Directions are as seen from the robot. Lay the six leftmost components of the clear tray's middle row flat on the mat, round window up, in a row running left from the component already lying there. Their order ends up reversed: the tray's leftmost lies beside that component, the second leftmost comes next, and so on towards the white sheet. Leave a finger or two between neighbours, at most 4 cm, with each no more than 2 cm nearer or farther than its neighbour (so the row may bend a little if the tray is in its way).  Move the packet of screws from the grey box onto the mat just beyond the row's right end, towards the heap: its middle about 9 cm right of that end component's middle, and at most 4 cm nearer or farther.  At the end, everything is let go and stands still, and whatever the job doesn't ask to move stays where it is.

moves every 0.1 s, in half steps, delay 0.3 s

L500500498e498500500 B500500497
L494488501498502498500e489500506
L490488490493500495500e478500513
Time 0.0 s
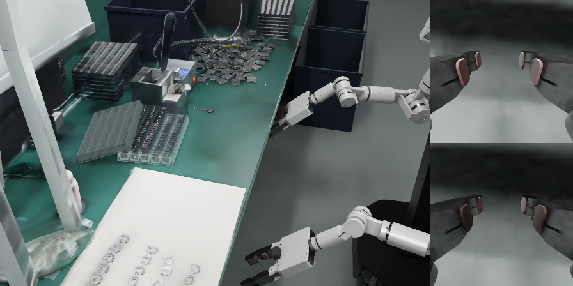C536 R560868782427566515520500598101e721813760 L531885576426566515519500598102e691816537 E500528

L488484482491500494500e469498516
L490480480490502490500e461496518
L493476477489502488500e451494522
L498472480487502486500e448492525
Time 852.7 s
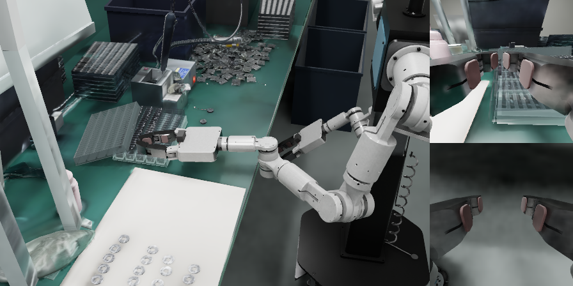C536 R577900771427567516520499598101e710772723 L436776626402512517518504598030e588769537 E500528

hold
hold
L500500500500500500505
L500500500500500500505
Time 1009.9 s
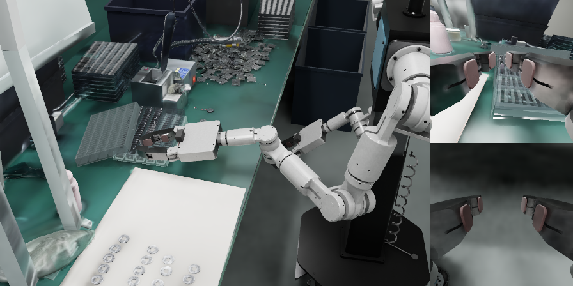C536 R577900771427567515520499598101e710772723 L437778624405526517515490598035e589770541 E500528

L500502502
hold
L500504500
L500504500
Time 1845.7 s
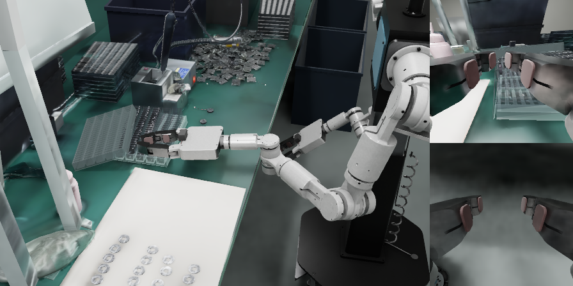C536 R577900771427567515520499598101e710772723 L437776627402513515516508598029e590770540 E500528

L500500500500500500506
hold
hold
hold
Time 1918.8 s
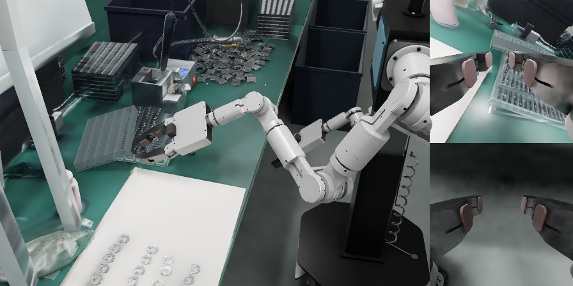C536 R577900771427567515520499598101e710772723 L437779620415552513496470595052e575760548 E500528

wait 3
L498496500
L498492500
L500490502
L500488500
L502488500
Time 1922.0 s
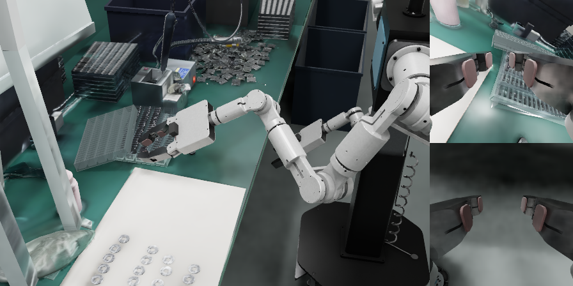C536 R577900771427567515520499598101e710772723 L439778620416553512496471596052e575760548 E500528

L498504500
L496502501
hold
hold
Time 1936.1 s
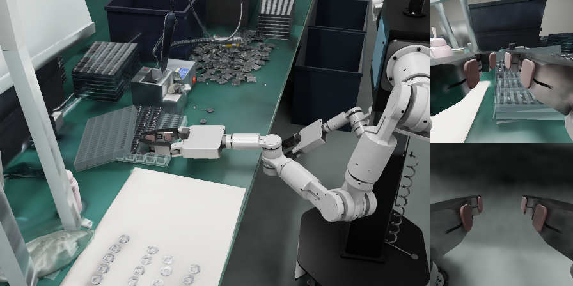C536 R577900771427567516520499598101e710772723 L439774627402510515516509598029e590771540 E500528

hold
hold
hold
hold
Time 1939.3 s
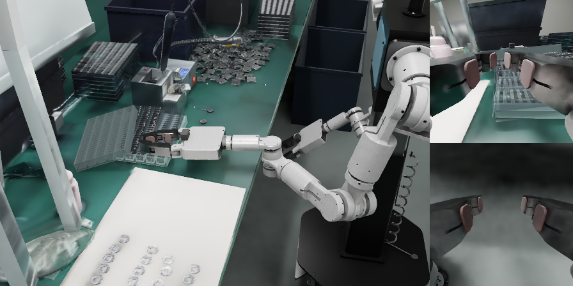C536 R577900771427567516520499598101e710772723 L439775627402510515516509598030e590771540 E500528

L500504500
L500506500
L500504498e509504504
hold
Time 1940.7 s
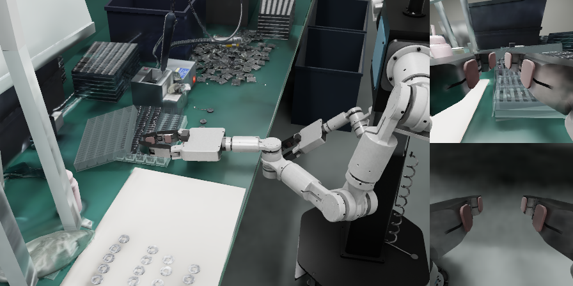C536 R577900771427567515520499598101e710772723 L439776627402510515516509598025e591771540 E500528

L502500500500500500495
L502500500500500500495
hold
hold
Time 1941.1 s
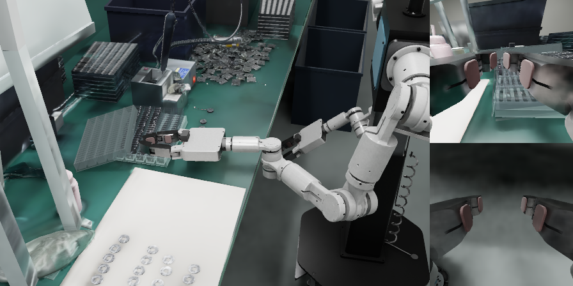C536 R577900771427567516520499598101e710772723 L439776627402510515516509598019e591771541 E500528

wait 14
L498500500500500500496
hold
L500500500500500500505
hold
hold
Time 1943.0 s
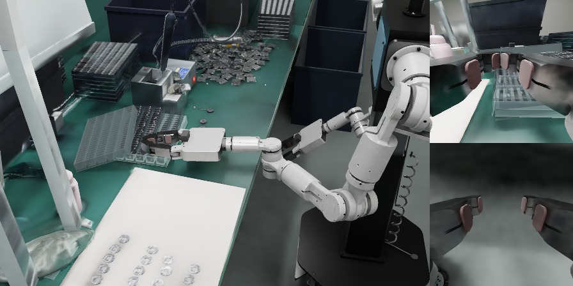C536 R577900771427567515520499598101e710772723 L439776627402510515516509598015e591771541 E500528

hold
hold
hold
hold
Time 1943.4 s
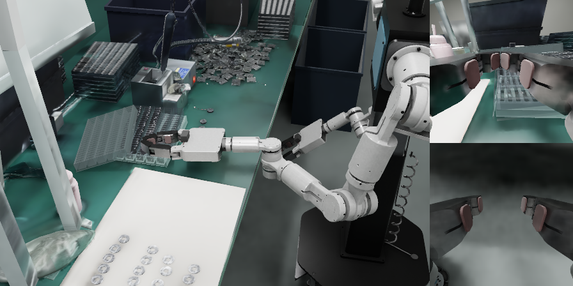C536 R577900771427567515520499598101e710772723 L439776627402510515515509598014e591771541 E500528

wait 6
L500496500
L500494500
L500494500
L500492500
L500492500
L500494500
L500494500
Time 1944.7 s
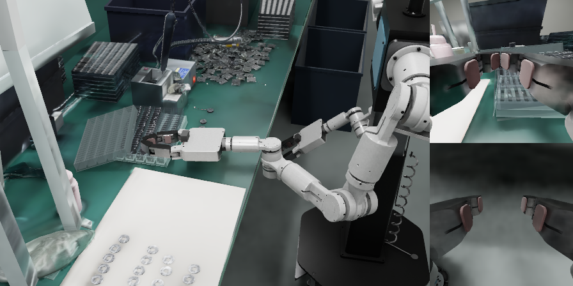C536 R577900771427567515520499598101e710772723 L439776627402510515516509598014e591771541 E500528

L500492500
L500492500
L498492500
L500494500
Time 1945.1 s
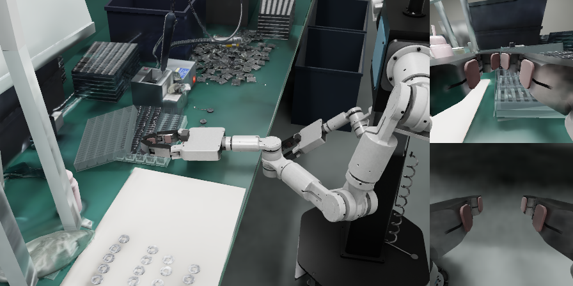C536 R577900771427567515520499598101e710772723 L439775627402511515516509598014e591771541 E500528

L500494500
L500496500
hold
hold
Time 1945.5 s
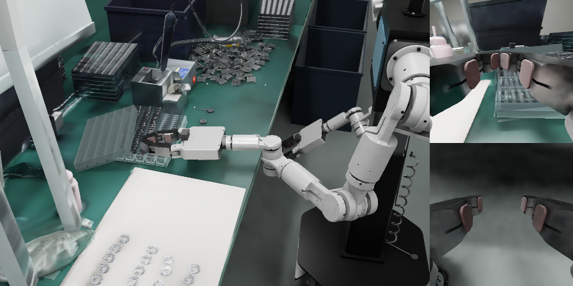C536 R577900771427567515520499598101e710772723 L439775627402511515516509598014e591771541 E500528

hold
L500492500
L500486500
L498486492507498493518
L497488484513498483518
L500488488511498485505
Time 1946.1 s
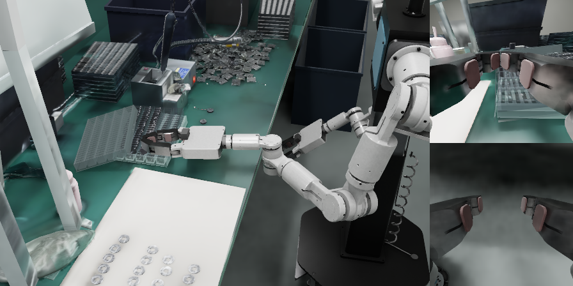C536 R577900771427567515520499598101e710772723 L439774626402511515516509598014e591771541 E500528

L501490485514496487517
L501494485517496482512
L500494490512498487500
L503496493516494489506
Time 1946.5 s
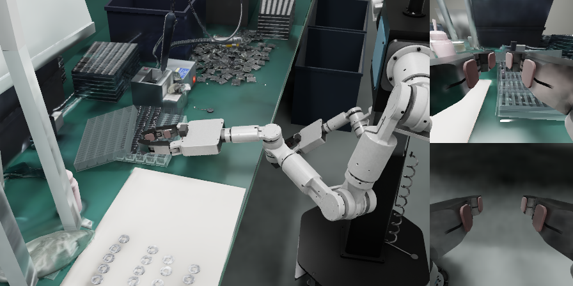C536 R577900771427567515520499598101e710772723 L439773624403521514514499599043e590771542 E500528

L507502493522492485500
L505500497515496491500
L504502497511496494500
L505506495515494491500
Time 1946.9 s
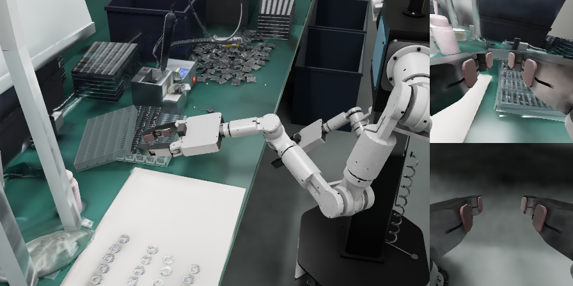C536 R577900771427567515520499598101e710772723 L440772622406530513509484598046e590771545 E500528

L507504495514494489505
L504502497509496492505
L502500500509498494500
L503504495513496491500
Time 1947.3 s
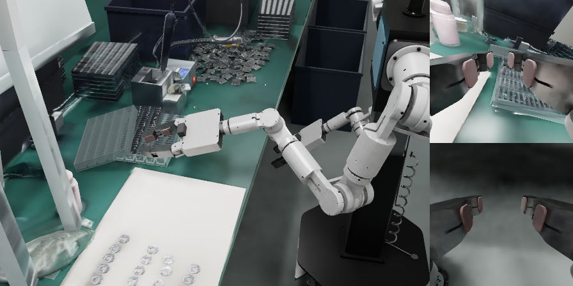C536 R577900771427567515520499598101e710772723 L441774620407535513504475597049e591771548 E500528

L503502495513494491500
L504500497511496494500
L502500500507498496505
L500502498
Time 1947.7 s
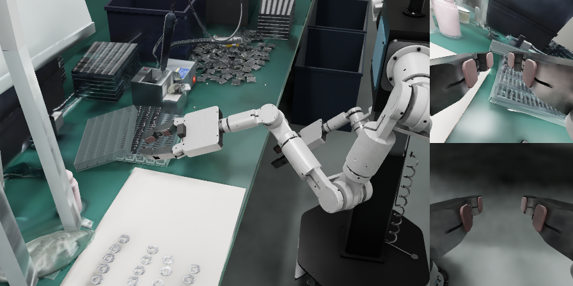C536 R577900771427567515520499598101e710772723 L442775620409539513499468595047e590771550 E500528

L500504500e492496489
L500504498e491496487
L499504496
L500504498
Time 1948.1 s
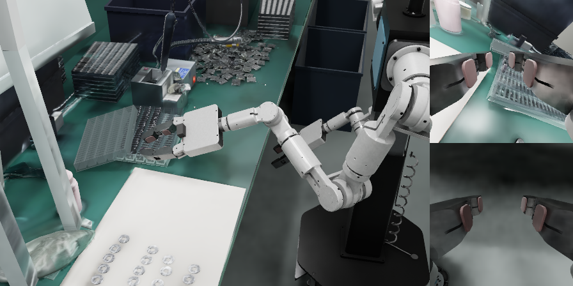C536 R577900771427567516520499598101e710772723 L442775619409540513497464593049e590770551 E500528

L500506500
L500504500
L502504498502500498500
L502506498
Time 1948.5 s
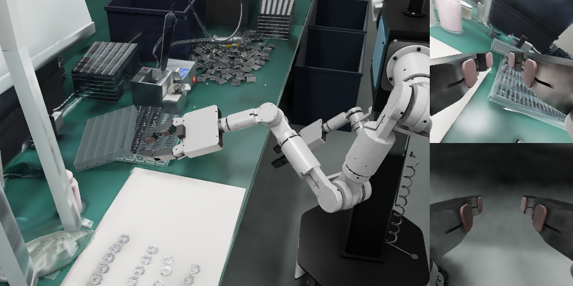C536 R577900771427567516520499598101e710772723 L442775619409540513498464593051e590770550 E500528

L500504498
hold
hold
hold
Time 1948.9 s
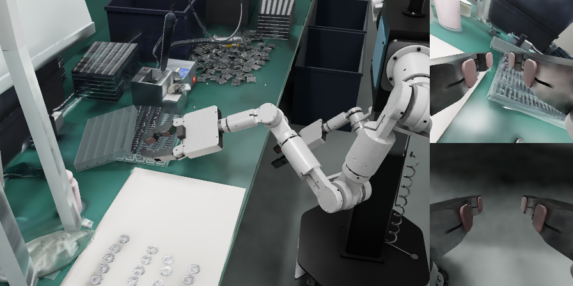C536 R577900771427567516520499598101e710772723 L442776620410541514497463593048e590770550 E500528

hold
hold
hold
L498502500
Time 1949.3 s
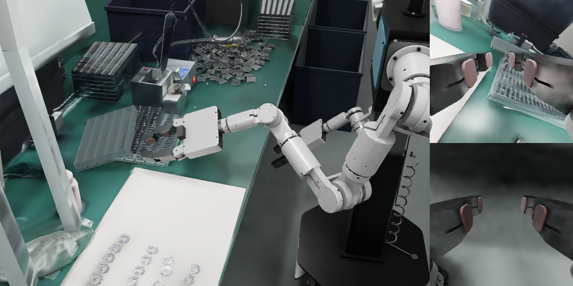C536 R577900771427567516520499598101e710772723 L442776619410541514497463593051e590770549 E500528

L498504500
L498504498
hold
L498504500
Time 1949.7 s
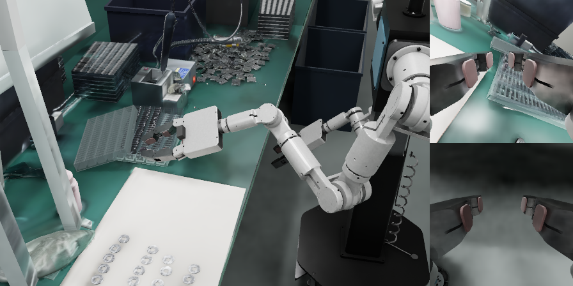C536 R577900771427567516520499598101e710772723 L442776620410541514498463593048e590770549 E500528

L498506500
L498506500
L498504498
hold
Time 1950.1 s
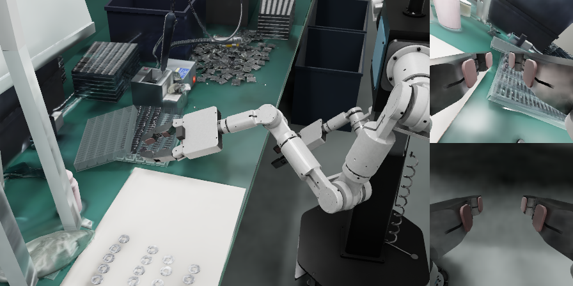C536 R577900771427567516520499598101e710772723 L442777620410541514498463593050e590770549 E500528

hold
hold
hold
hold
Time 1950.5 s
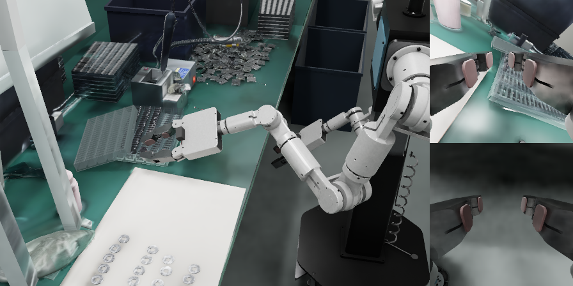C536 R577900771427567516520499598101e710772723 L441777619410541514498463593050e590770549 E500528

hold
hold
hold
hold
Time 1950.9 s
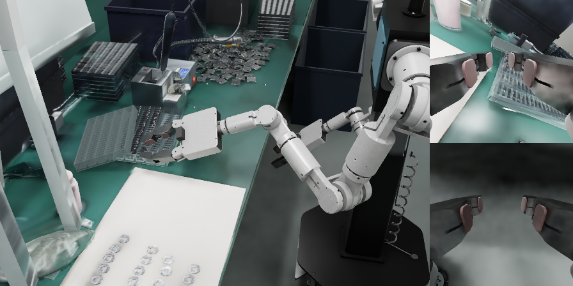C536 R577900771427567516520499598101e710772723 L441777619410541514498463593048e590770549 E500528

L500502500
L498504500
L500504500
L500504500
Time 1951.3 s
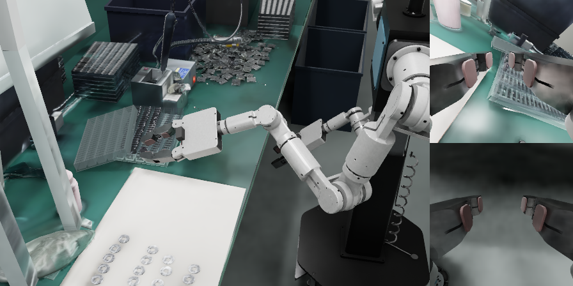C536 R577900771427567516520499598101e710772723 L441777619410541514498463593051e590770549 E500528

L500506500
hold
L500504500
L500504500
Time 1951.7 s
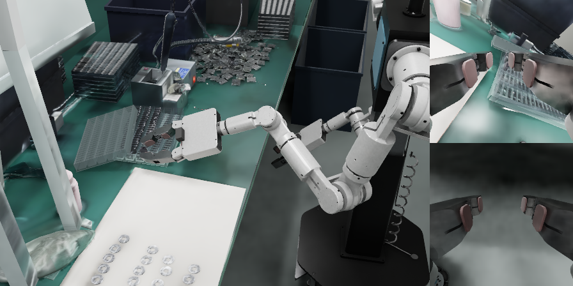C536 R577900771427567516520499598101e710772723 L441778619410541514498463593048e590771549 E500528

hold
L500504500
L500504500
hold
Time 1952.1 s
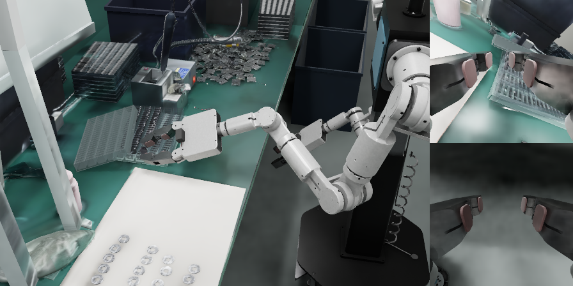C536 R577900771427567516520499598101e710772723 L441779619410541514498463593051e591771549 E500528

hold
hold
hold
hold
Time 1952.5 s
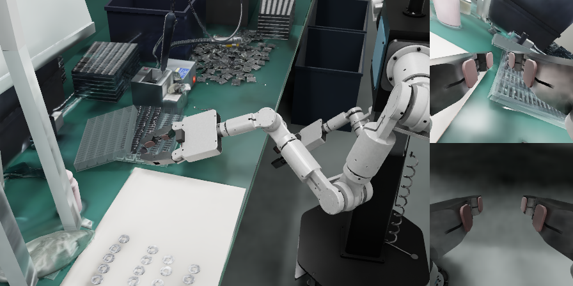C536 R577900771427567516520499598101e710772723 L441779619410541514498463593050e591771549 E500528

hold
hold
L500502500
hold
L498500500
L496502501
hold
L496500501
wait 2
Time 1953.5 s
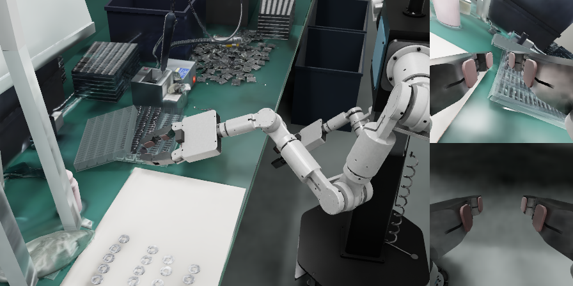C536 R577900771427567516520499598101e710772723 L441780620410540514498463593050e591771549 E500528

hold
hold
hold
hold
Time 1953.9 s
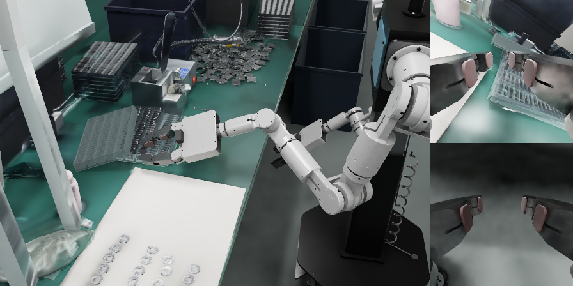C536 R577900771427567516520499598101e710772723 L440780620410540514498463593050e591771549 E500528

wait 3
L500496500
L500492498
L500492498
L500492500
L498492500
L496496501
L496498501
L496500501
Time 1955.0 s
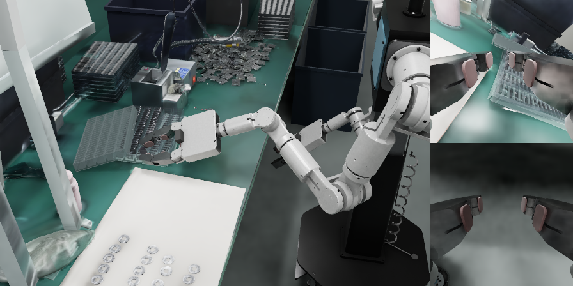C536 R577900771427567516520499598101e710772723 L440780619410541514497463593050e590770549 E500528

L498502500
L500504500
L500504500
L500504500
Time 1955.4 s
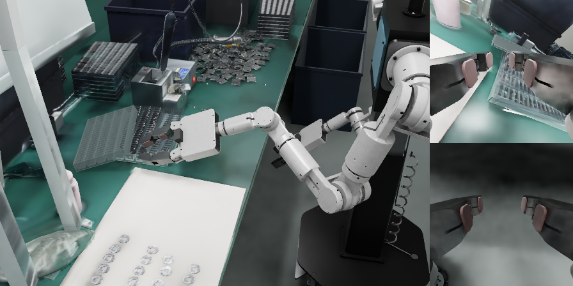C536 R577900771427567516520499598101e710772723 L440779619410541514497463593050e590770549 E500528

hold
hold
hold
hold
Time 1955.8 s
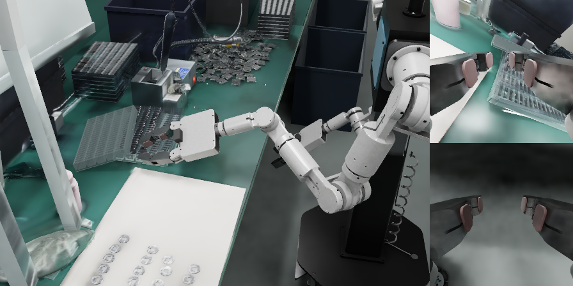C536 R577900771427567516520499598101e710772723 L440779619410541514498463593050e590770549 E500528

hold
L500502500
L500506498
L500506500
L500504500
L500504500
L500504500
hold
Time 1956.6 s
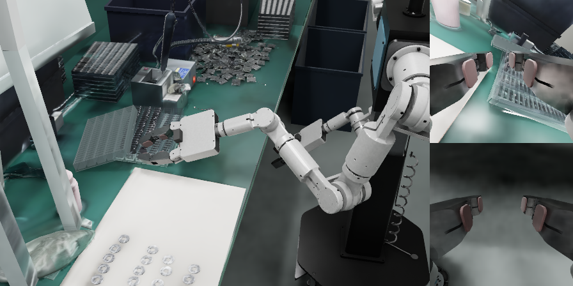C536 R577900771427567516520499598101e710772723 L439779619409540514498463593050e590770549 E500528

hold
hold
L498498502
hold
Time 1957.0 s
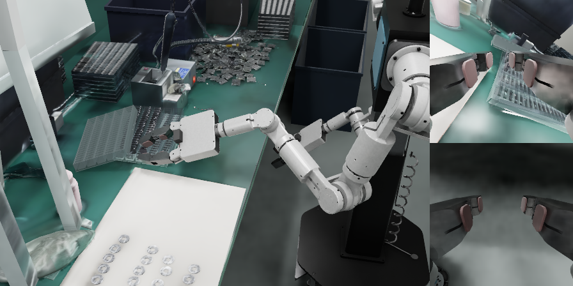C536 R577900771427567515520499598101e710772723 L439779620409540514498463593050e590770549 E500528

L498498502
L496496501
L496496501
L498498500
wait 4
L500496500
L498490498
L500488498
L502488500
L504492501
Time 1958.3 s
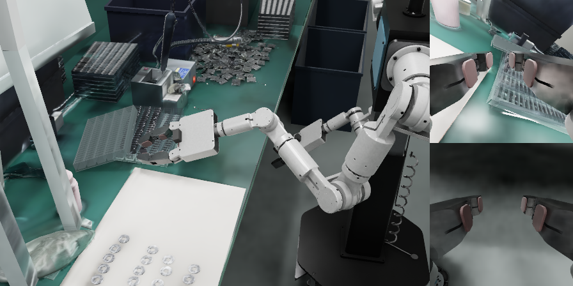C536 R577900771427567515520499598101e710772723 L439779619410541514497463593050e589770549 E500528

L508494498
L508498498
L506500501
L506502499
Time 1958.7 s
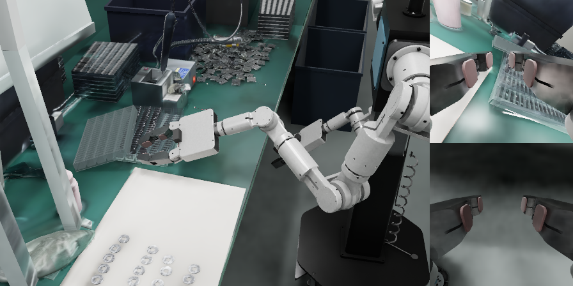C536 R577900771427567516520499598101e710772723 L439778618410541513497463593050e589770549 E500528

L508500498
L506500499
L502504500
L500504500
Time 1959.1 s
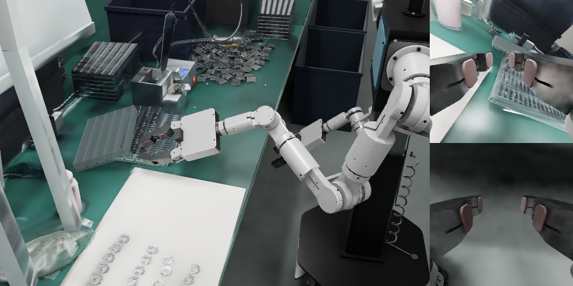C536 R577900771427567516520499598101e710772723 L441778619410541514497463593050e590770549 E500528

L500504500
L500504500
L500504500
L500504500
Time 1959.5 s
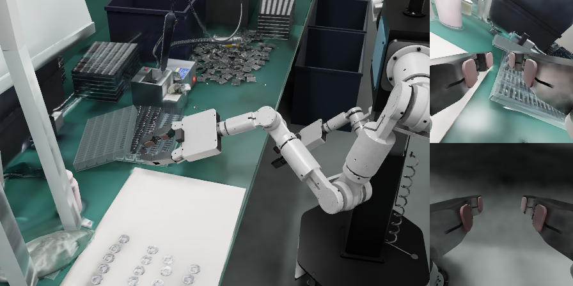C536 R577900771427567516520499598101e710772723 L441779619410541514497463593050e590771549 E500528

L498504500
L498504500
L498502500
L496502501
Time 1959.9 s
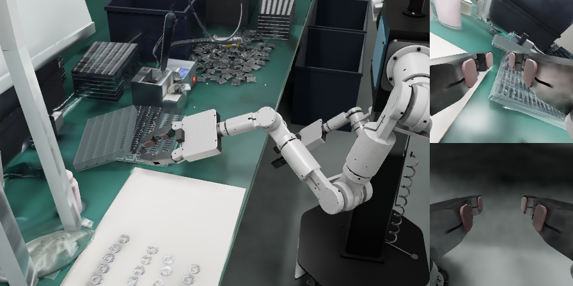C536 R577900771427567516520499598101e710772723 L441779619410541514498463593050e591771549 E500528

L496500501
L496500501
hold
hold
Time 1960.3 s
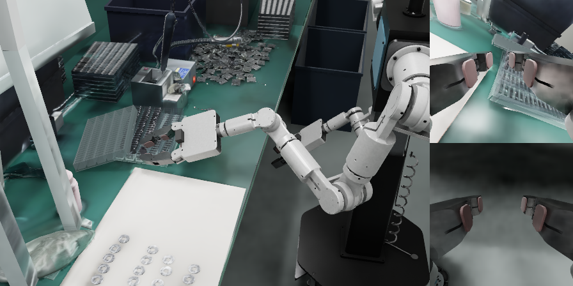C536 R577900771427567516520499598101e710772723 L441780619410540514498463593050e591771549 E500528

hold
hold
hold
L498500500
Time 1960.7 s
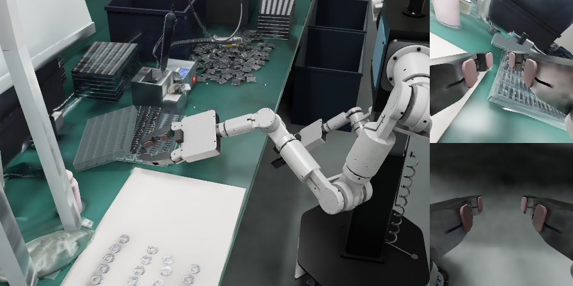C536 R577900771427567516520499598101e710772723 L440780620410540514498463593050e590771549 E500528

L496498501
L496498501
L496498501
L496498501
L496498501
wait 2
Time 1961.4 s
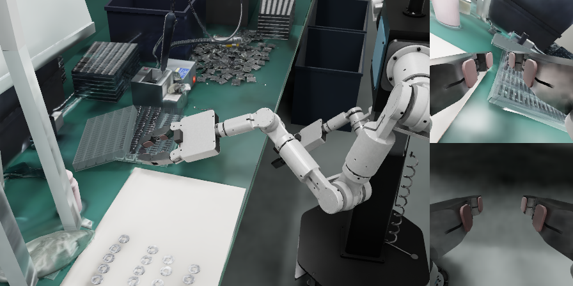C536 R577900771427567516520499598101e710772723 L439780620410541514498463593050e590770549 E500528

hold
hold
L500498498
L500496500
L498496500
L498496500
L498496500
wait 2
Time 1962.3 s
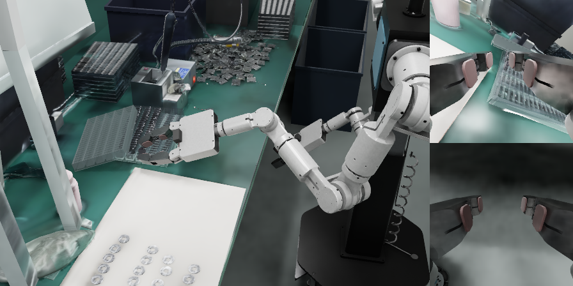C536 R577900771427567516520499598101e710772723 L439779619410541514498463593050e589770549 E500528

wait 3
L500492500
L498486500
L498482502
L500482500
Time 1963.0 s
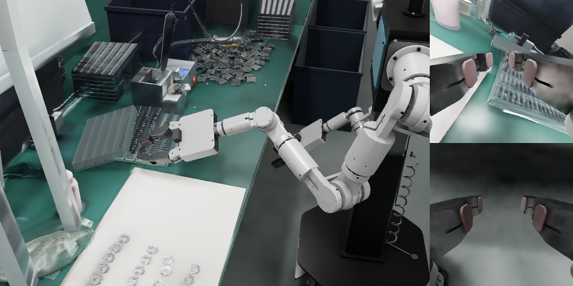C536 R577900771427567516520499598101e710772723 L439779619410541514497463593050e589770549 E500528

L498480509491504498510
L497478515481508496510
L495474517481510496500
L494476520480510494513
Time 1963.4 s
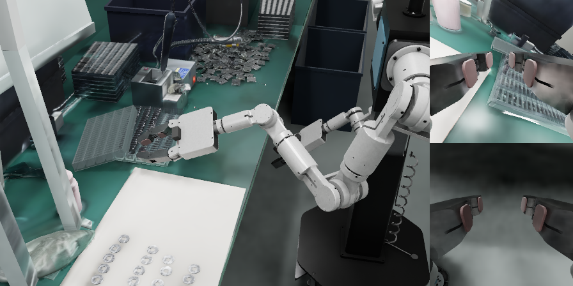C536 R577900771427567515520499598101e710772723 L438776618410543513497467594057e585767550 E500528

L494478522480510494513
L496476523482510493500
L498486523486506493527
L499492527493504493526
